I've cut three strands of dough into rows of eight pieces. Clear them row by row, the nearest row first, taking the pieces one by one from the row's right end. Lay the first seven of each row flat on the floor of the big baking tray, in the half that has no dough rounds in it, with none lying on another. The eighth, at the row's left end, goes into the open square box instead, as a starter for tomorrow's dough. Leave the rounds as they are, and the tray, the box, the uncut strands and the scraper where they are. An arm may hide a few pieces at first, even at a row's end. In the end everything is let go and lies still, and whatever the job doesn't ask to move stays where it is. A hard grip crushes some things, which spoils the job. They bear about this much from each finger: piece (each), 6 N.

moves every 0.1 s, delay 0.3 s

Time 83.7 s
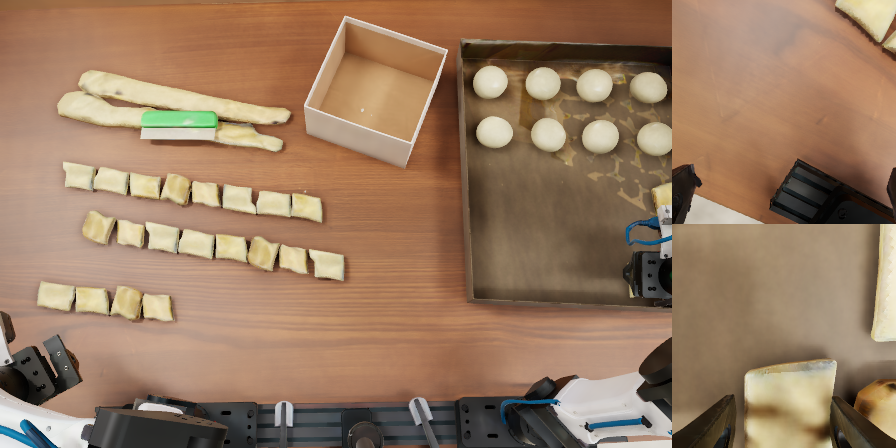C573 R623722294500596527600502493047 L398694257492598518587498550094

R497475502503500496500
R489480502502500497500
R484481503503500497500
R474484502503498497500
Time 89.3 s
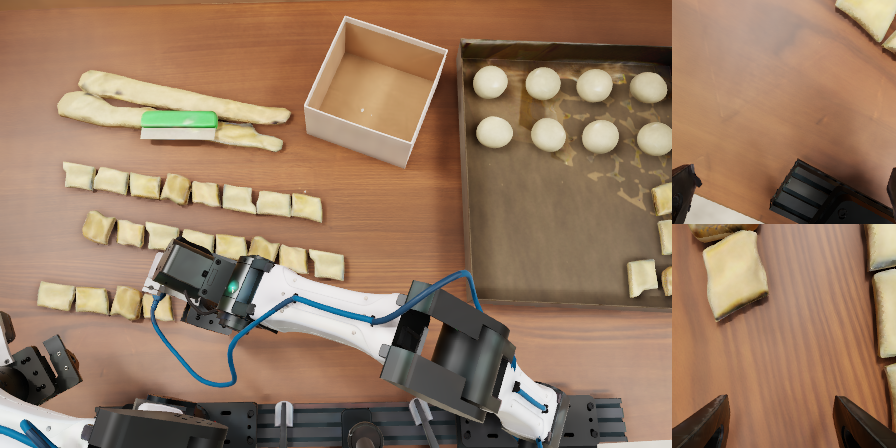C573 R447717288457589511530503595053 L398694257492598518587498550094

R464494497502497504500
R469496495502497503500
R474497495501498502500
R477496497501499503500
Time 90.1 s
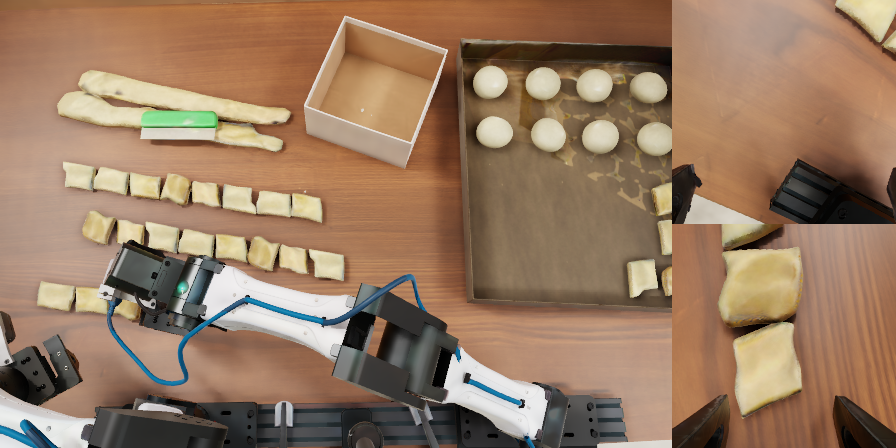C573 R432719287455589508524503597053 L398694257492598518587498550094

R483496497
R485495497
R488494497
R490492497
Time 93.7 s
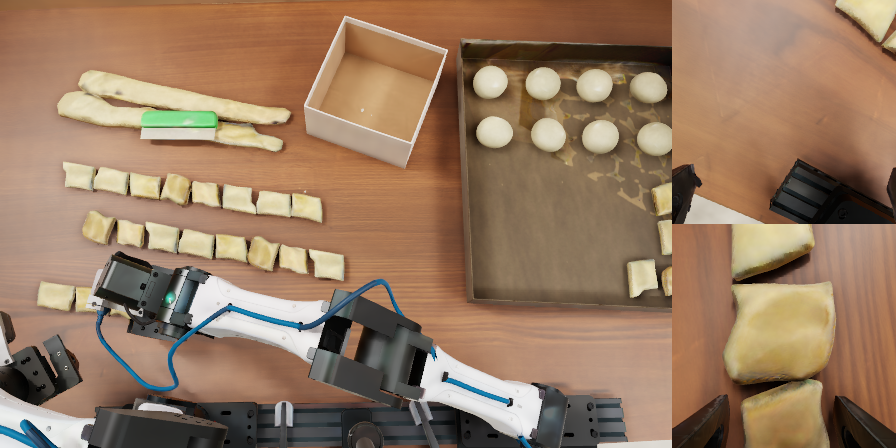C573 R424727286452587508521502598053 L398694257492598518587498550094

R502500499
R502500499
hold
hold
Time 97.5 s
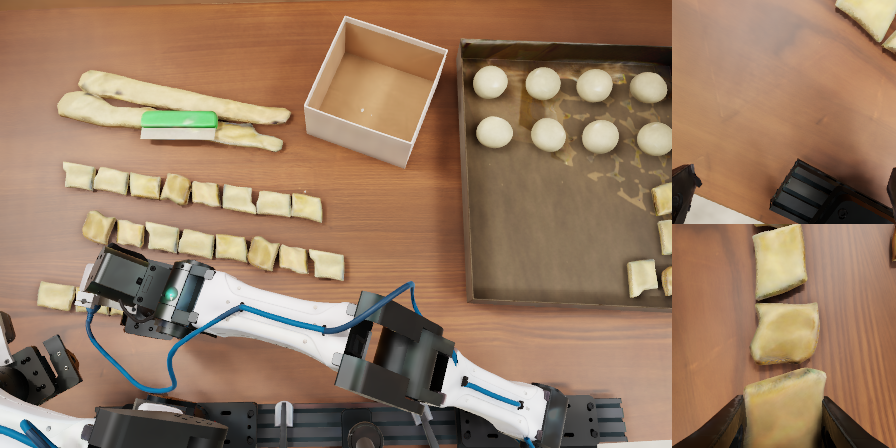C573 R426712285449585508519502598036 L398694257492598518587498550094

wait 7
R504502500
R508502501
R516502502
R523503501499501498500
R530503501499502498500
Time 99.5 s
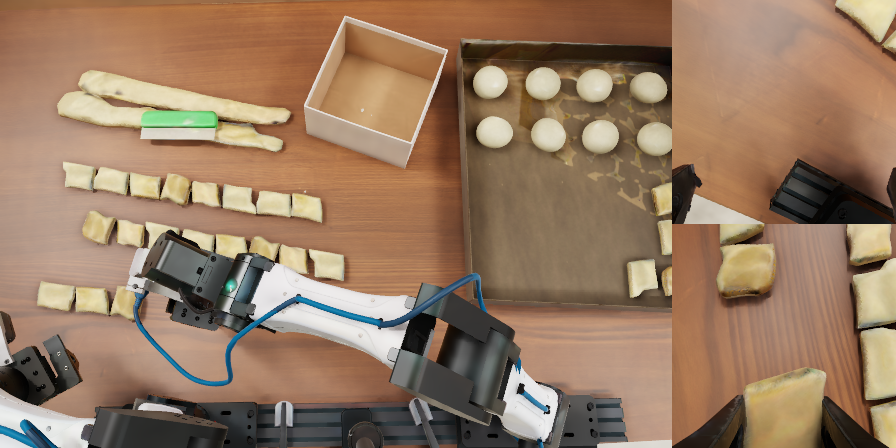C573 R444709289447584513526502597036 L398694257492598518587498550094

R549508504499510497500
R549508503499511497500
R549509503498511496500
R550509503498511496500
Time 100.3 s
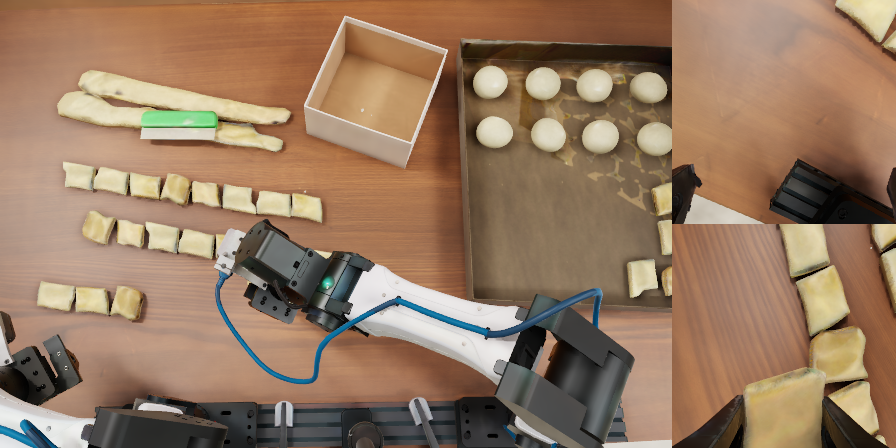C573 R475706293451584523545502589036 L398694257492598518587498550094

R546511502498512497500
R548511502497512496500
R549512502497513496500
R550512501497513495500
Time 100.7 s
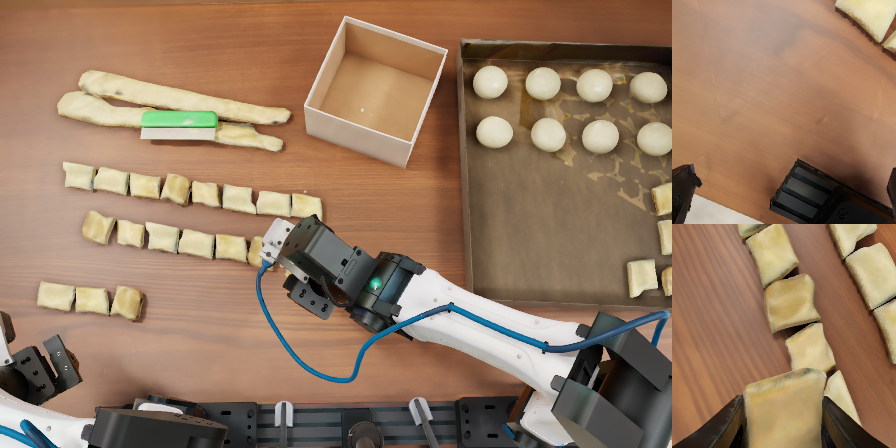C573 R487705295453584528554502584036 L398694257492598518587498550094

R552514499496513495500
R552515499496513495500
R552515499496513495500
R551515498495512495500
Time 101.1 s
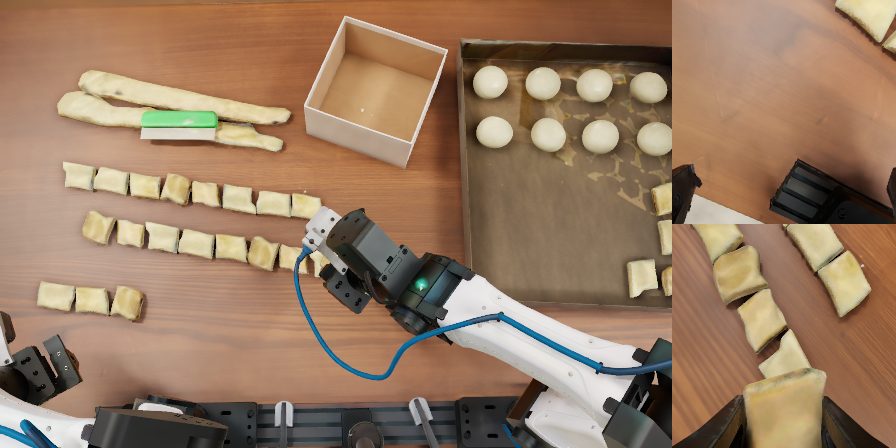C573 R500703298456583535565503576036 L398694257492598518587498550094

R550515498495512495500
R549515497495512495500
R548515496494511495500
R547515496494510495500
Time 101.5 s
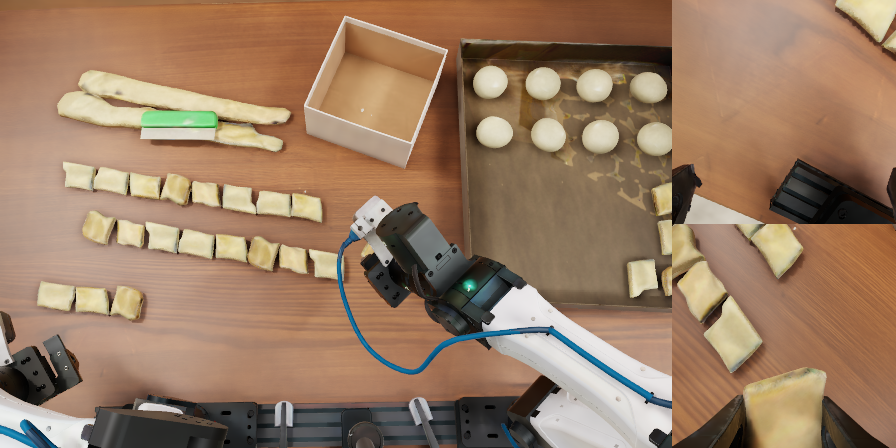C573 R518702301463583542577503564036 L398694257492598518587498550094

R546515496494509496500
R545516494494508497500
R543517493494508497500
R542518492493507498500
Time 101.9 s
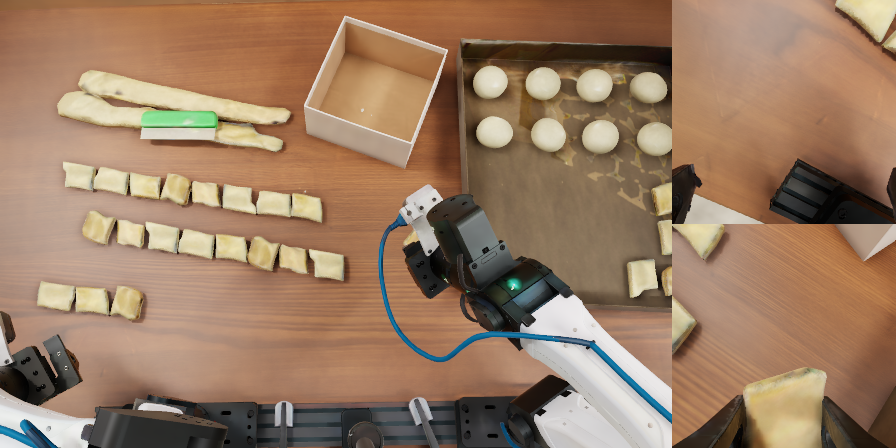C573 R532701303470583547586502552036 L398694257492598518587498550094

R541519492493507498500
R539519492492506499500
R538520492492505499500
R538521492492505500500
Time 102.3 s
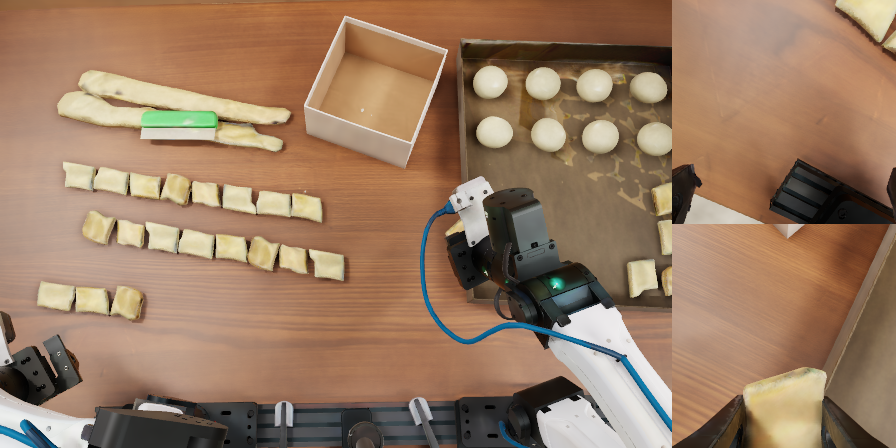C573 R547700305478583551593501538036 L398694257492598518587498550094

R536521492493505500500
R534524491492504501500
R533526492491504501500
R525526492492502502500
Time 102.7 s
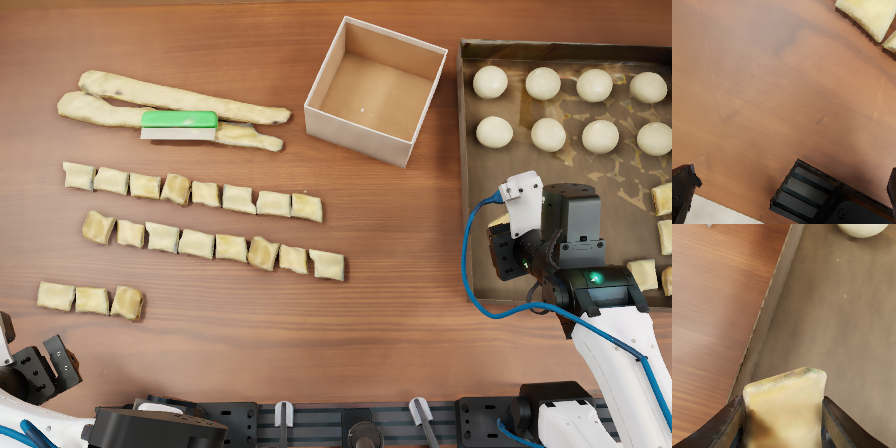C573 R563700307487583553597500525036 L398694257492598518587498550094

R524523495494502502500
R526522497494502503500
R530524497494503503500
R532521499495503503500
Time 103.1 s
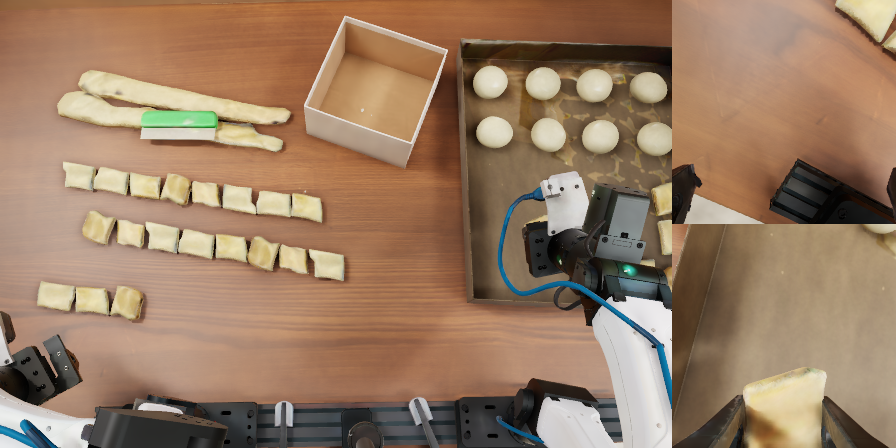C573 R577703307493585552599499514036 L398694257492598518587498550094

R533516503497503503500
R533513505497503503500
R533512507498502503500
R534513507498502503500
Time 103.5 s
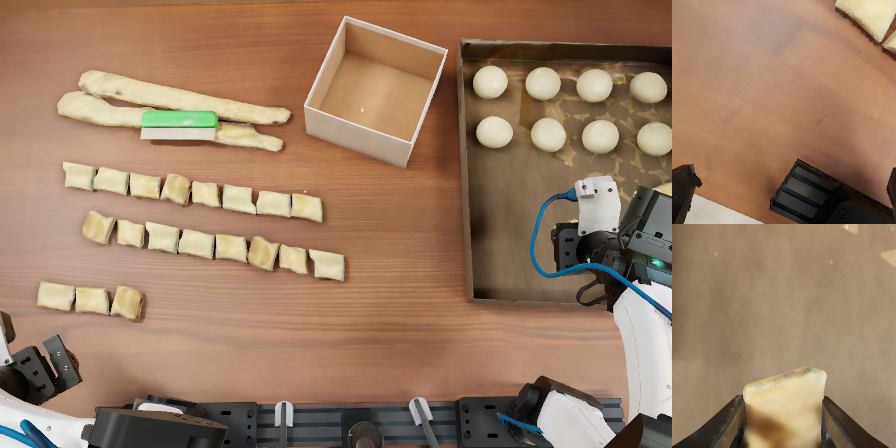C573 R590708307497587550600500505036 L398694257492598518587498550094

R534514507499502503500
R534514507499502503500
R533514507499501503500
R534514507498500503500
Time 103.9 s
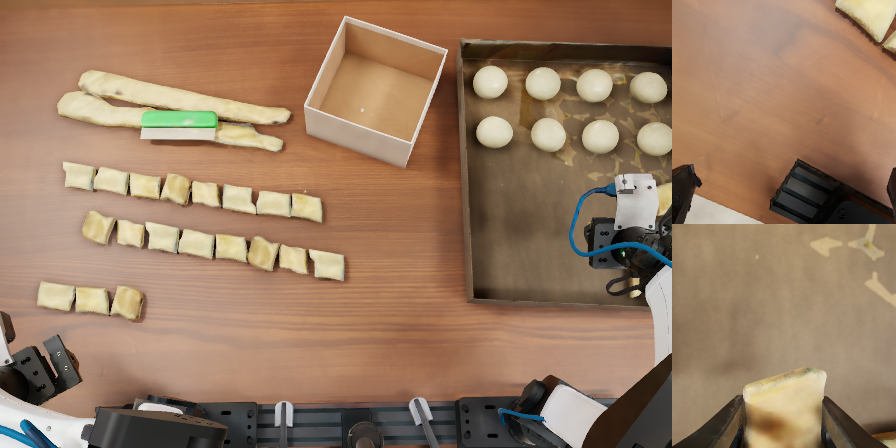C573 R604710308502587549600500496036 L398694257492598518587498550094

R531515507499499503500
R528516507499497504500
R522517508499497503500
R518517509500496503500
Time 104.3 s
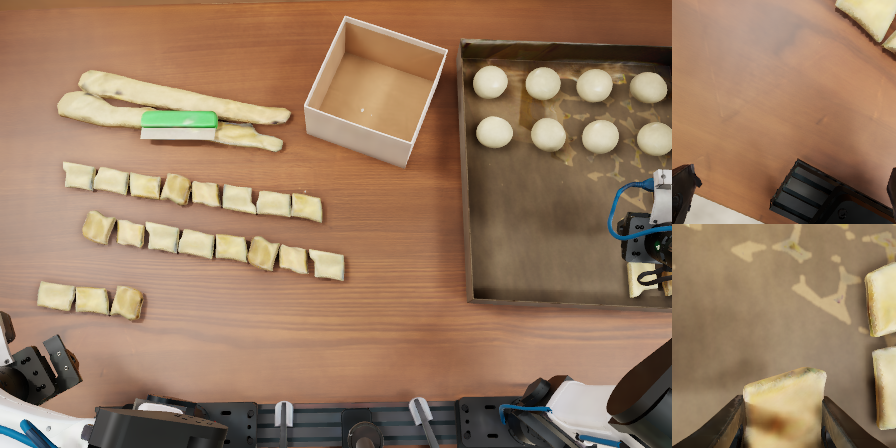C573 R618712310505587549600500490036 L398694257492598518587498550094

R502524502498496505500
R490530494497497507500
R482533490496497508500
R479533488495497508500
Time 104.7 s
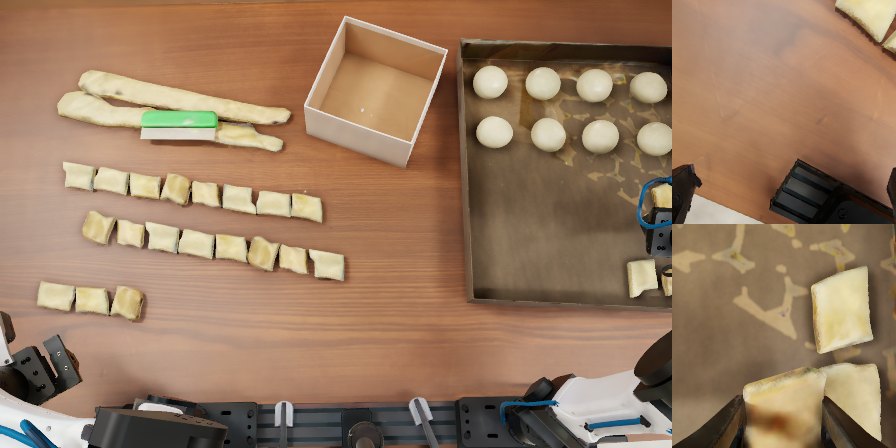C573 R628715313506587549599499490036 L398694257492598518587498550094

R480535487495497509500
R482534490496498508500
R483531491496498508500
R482530490495498508500
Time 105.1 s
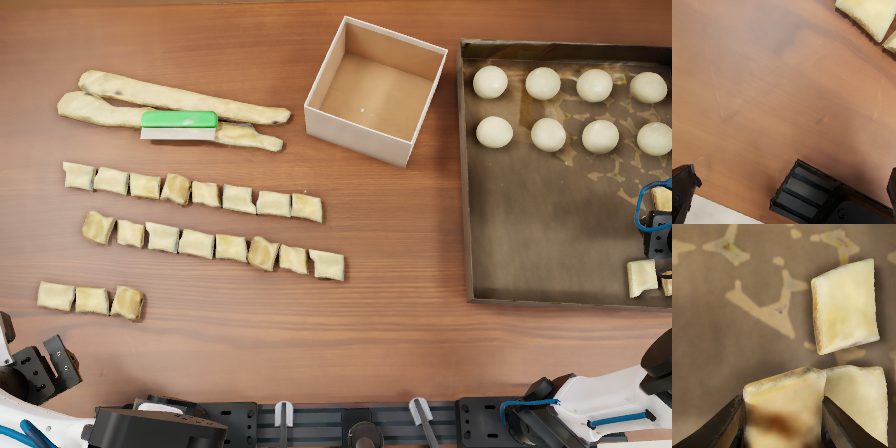C573 R628718312505587549600499491036 L398694257492598518587498550094

R487520495497498506500
R492512500499498504500
R491511499499498504500
R491512499499498505500
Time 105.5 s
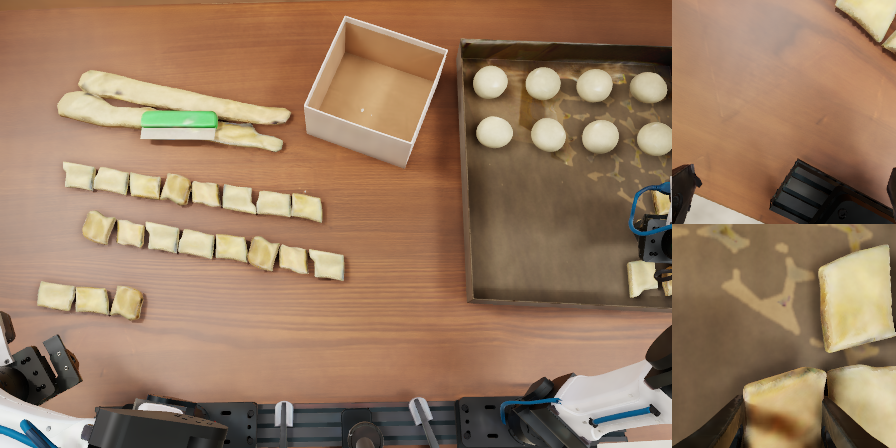C573 R627721312505587549600499491036 L398694257492598518587498550094

R490512498498498505500
R490512498498498505500
R491512498498498505500
R491512498498498505500
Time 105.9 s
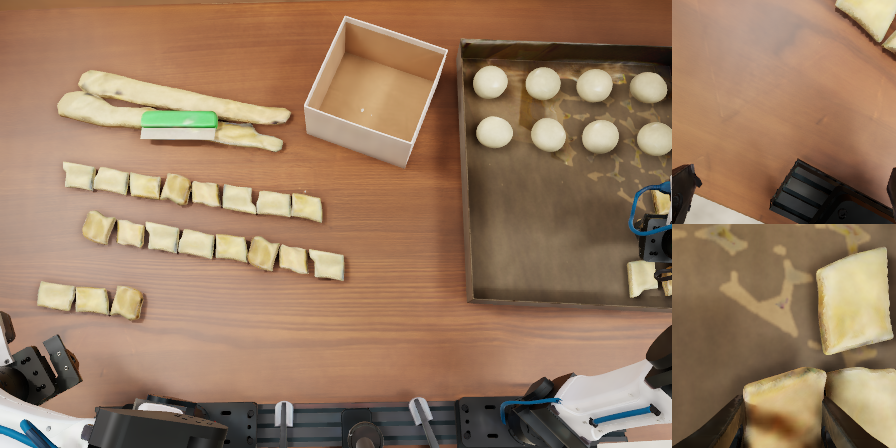C573 R628721312505587549600499491036 L398694257492598518587498550094

R491511498499498504500
R493508498499498503500
R494505498
R495505498
R496504498
R497503498
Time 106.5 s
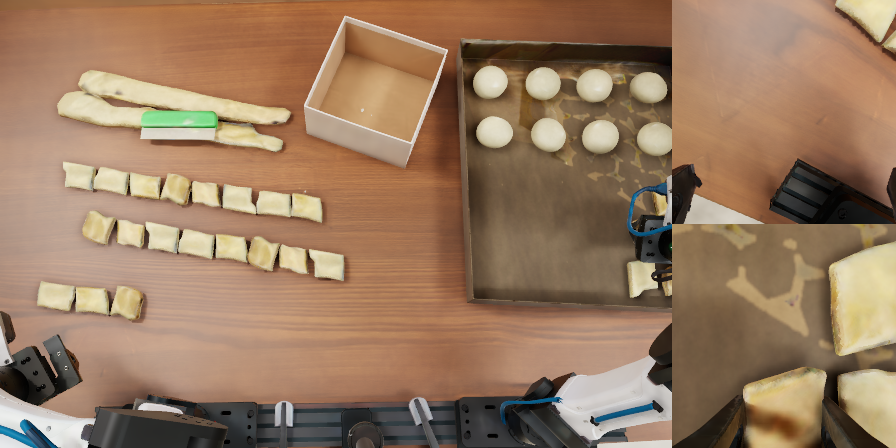C573 R626723313502587549600502492036 L398694257492598518587498550094

R498503497
R498503497
R498502498
R499501499
hold
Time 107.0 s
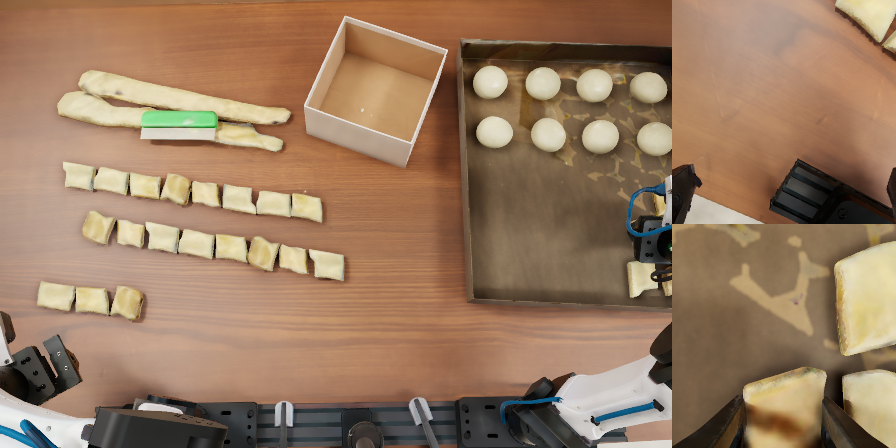C573 R626724312501587549600502493036 L398694257492598518587498550094

hold
R500500499500500500509
R500500499500500500509
R500494500501500499505
R501488502502500498500
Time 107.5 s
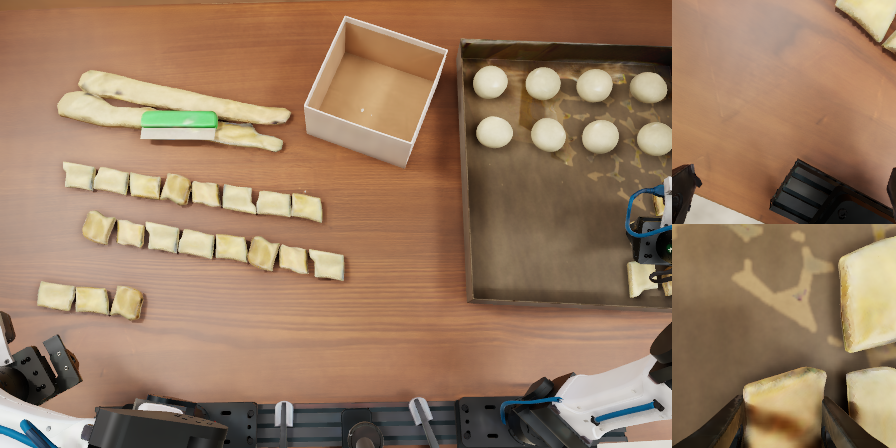C573 R626724312501587549600503493038 L398694257492598518587498550094

R501479502503500497500
R503470503505500495500
R505461504507501493500
R505458505508501492500
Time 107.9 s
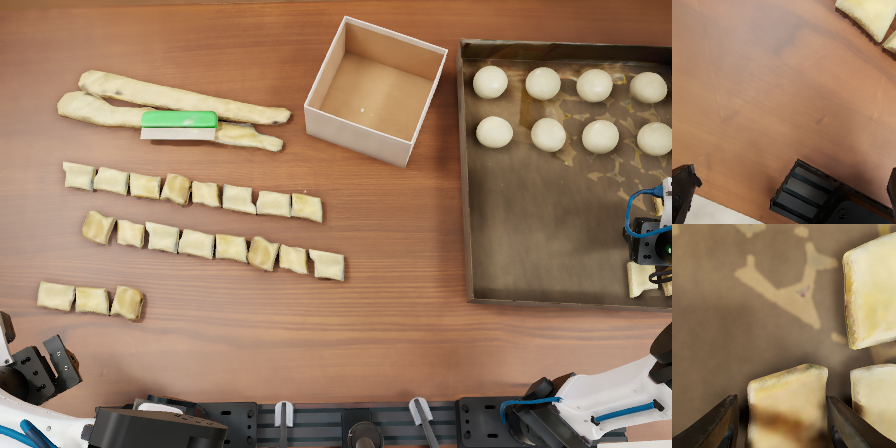C573 R625724311500588548600503493044 L398694257492598518587498550094

R501465503506500494500
R498472502504500496500
R490479500503500497500
R484481501503500497500
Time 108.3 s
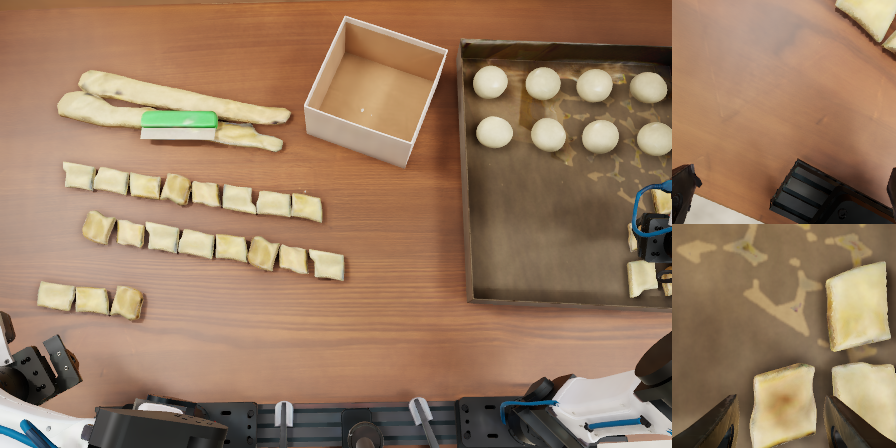C573 R625715312504586552600499493044 L398694257492598518587498550094

R472483499502499498500
R466486498502499498500
R463489496502499498500
R462490495502499498500
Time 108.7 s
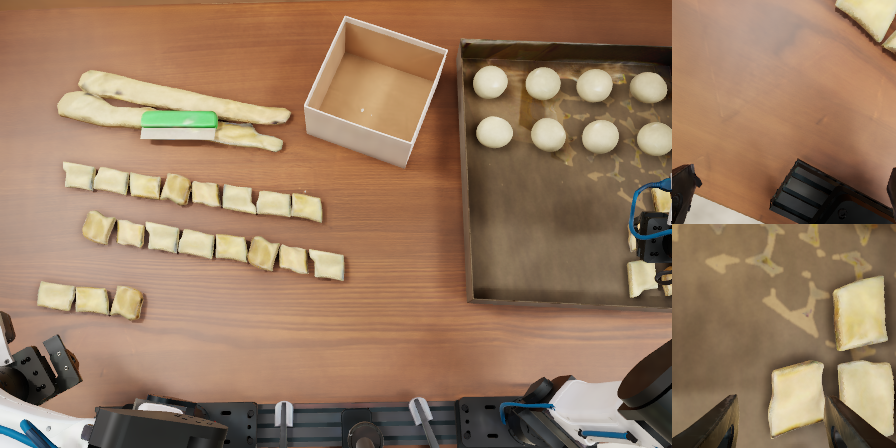C573 R621711311504585553600498495044 L398694257492598518587498550094

R463490495501498498500
R464491495501498498500
R464492495502498498500
R464492494502498498500
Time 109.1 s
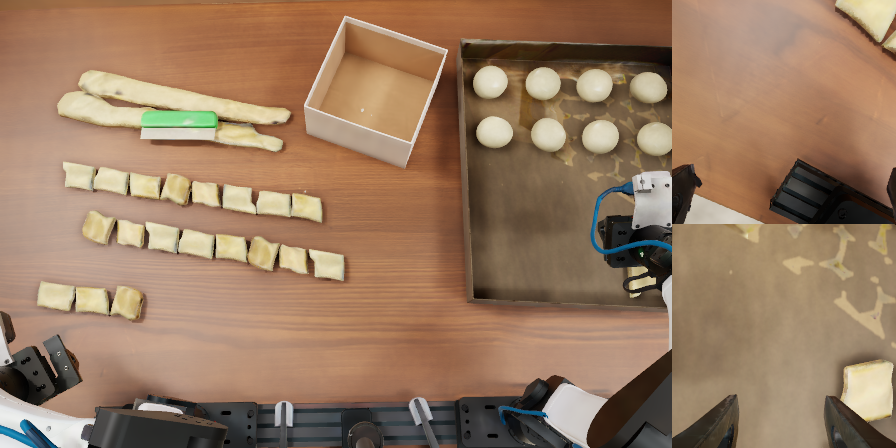C573 R606709310500584554600498502044 L398694257492598518587498550094

R463492494501497499500
R464492495501497499500
R464493495502497499500
R464494494502497499500
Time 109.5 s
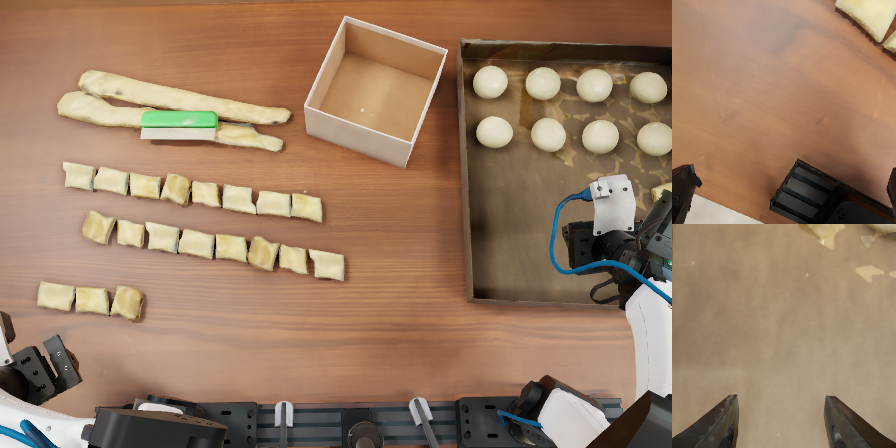C573 R592708308496583555599498510044 L398694257492598518587498550094

R472494495
R472494496501499499500
R470495496501498499500
R466495495502497499500
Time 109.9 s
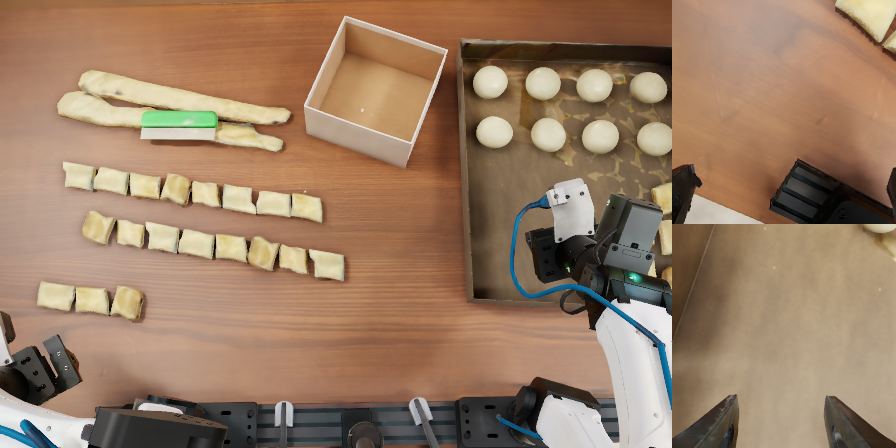C573 R577707307489583555598499521044 L398694257492598518587498550094

R465494495502497499500
R465494495502498499500
R466494496502498499500
R467495496502498500500
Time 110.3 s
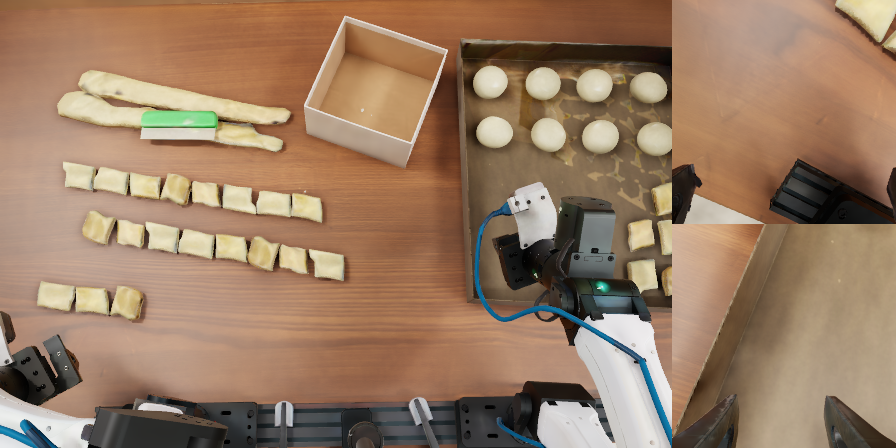C573 R564706305483583554595499531044 L398694257492598518587498550094

R466494497503498500500
R466494499503497500500
R465493501504497500500
R464492503504497501500
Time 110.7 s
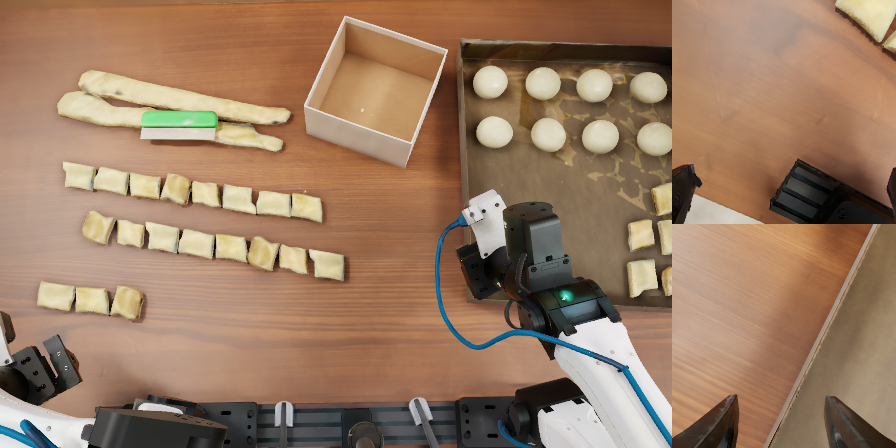C573 R549706302477583551591500542044 L398694257492598518587498550094

R462489505506497502500
R460487507506497502500
R457484509507496503500
R456483510507496504500
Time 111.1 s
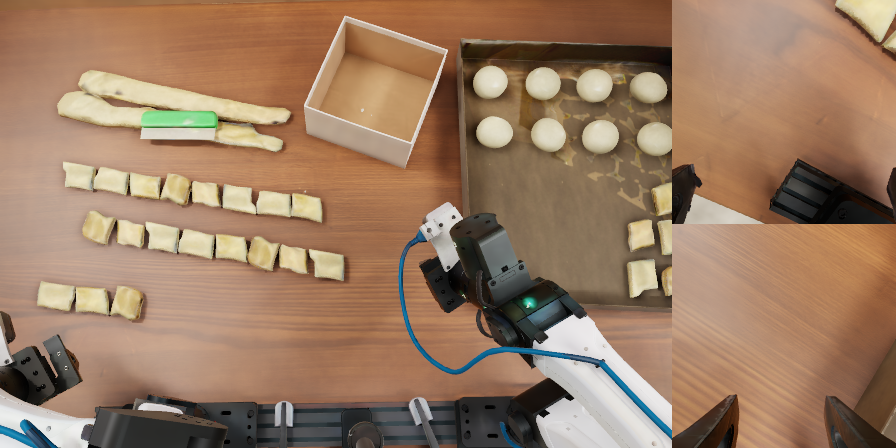C573 R536708298471584546585500552044 L398694257492598518587498550094

R456483510507495504500
R455483509506495504500
R453483508506495504500
R452483508506494504500
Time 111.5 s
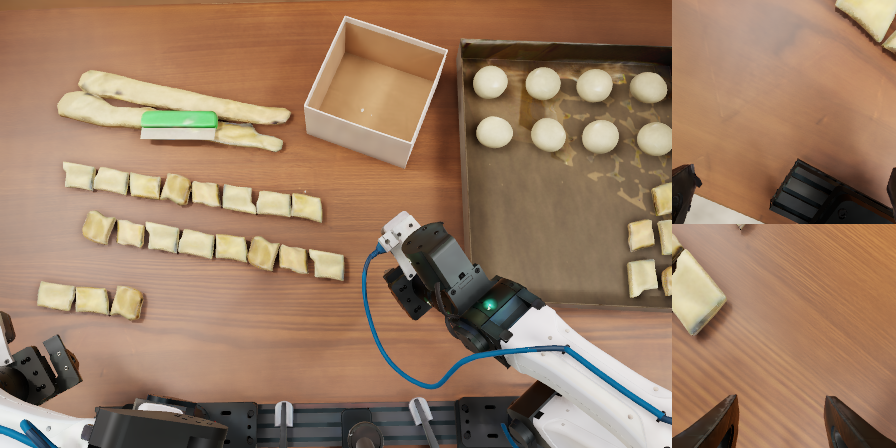C573 R522709297466584543579501562044 L398694257492598518587498550094

R451483508506494505500
R451483508506494505500
R451484506506494505500
R450484506505494505500
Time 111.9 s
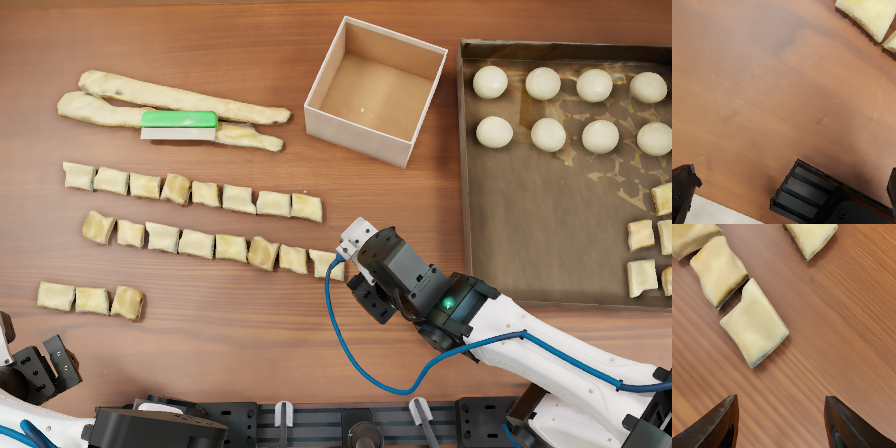C573 R508709295460583538571501570044 L398694257492598518587498550094

R450484505505494505500
R448484505505493506500
R447484504505492506500
R447485503504492506500
